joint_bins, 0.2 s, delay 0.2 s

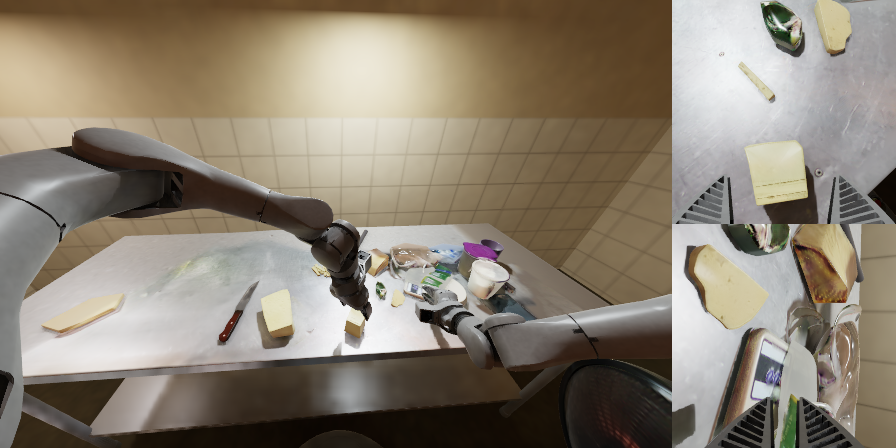R joints 34 -77 -140 -133 22 -53 -44, 543 -332 70, 87 -8 -49, 49 -2 87, 17. L joints -52 26 117 -116 -144 26 51, 440 -53 117, 25 -19 -95, -62 -79 0, 74. Base. Camera 47 24 658, 86 -3 -50, -3 -100 0

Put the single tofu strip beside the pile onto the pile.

128 127 128 130 128 130 129 37 128 128 126 128 128 128 129 159 128 128 128
